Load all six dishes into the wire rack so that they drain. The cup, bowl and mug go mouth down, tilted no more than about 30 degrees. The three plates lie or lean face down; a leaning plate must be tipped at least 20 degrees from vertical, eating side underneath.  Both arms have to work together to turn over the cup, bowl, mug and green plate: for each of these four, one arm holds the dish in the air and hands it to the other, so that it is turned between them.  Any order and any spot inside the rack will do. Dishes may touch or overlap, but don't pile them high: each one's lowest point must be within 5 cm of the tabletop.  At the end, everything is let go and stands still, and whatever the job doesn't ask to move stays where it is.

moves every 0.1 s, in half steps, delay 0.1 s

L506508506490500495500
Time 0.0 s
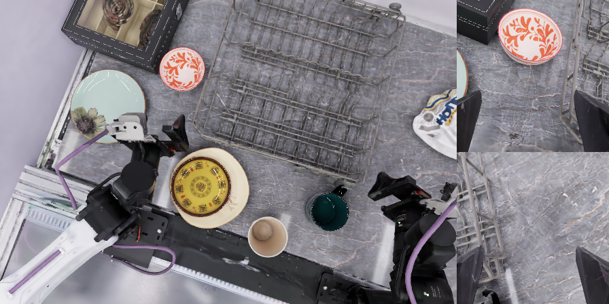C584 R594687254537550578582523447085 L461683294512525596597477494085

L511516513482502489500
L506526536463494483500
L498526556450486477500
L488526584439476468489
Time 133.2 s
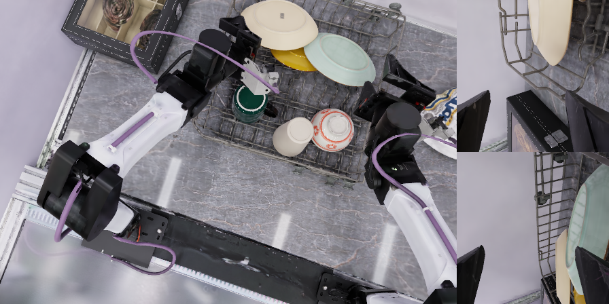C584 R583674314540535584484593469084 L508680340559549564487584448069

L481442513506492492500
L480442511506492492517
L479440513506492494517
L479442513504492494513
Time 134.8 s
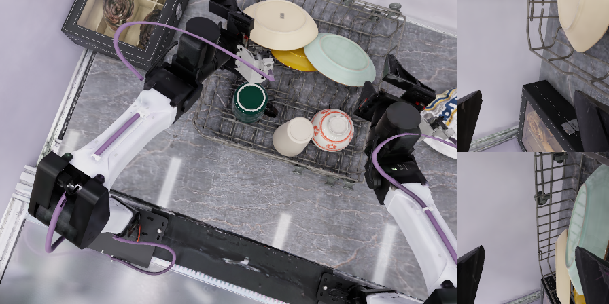C584 R583674314540535584484594469084 L504670343558544569493586450085

L499512503
L501512502
L501512502
L501512502
L500510500
L500508500
hold
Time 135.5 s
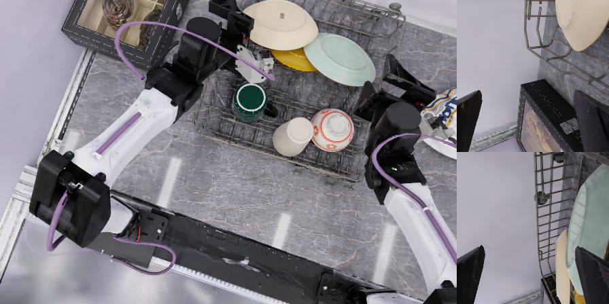C584 R583674314540535584484594469084 L504671343557545569492586450085

hold
hold
hold
hold
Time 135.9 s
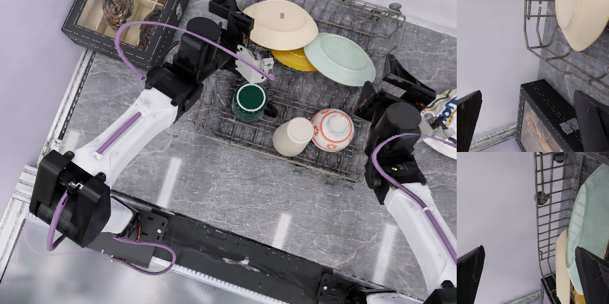C584 R583674314540535584484594469084 L504671343557545569492586450085

hold
hold
hold
hold
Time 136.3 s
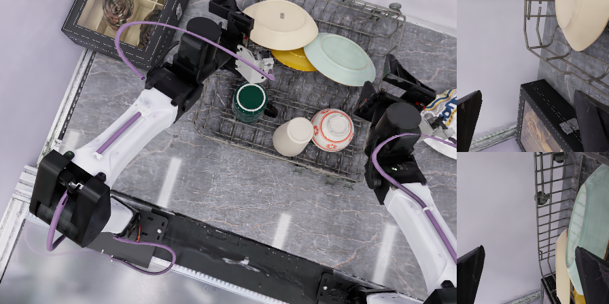C584 R583674314540535584484594469084 L504671343557545569492586450085

hold
hold
hold
hold
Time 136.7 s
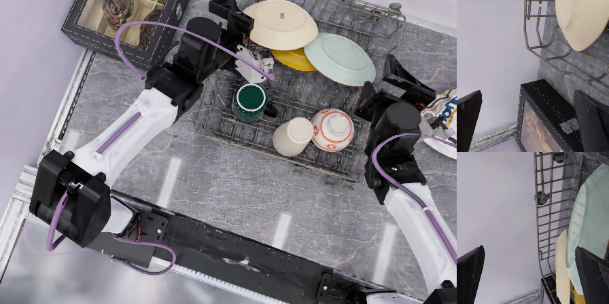C584 R583674314540535584484594469084 L504671343557545569492586450085

done
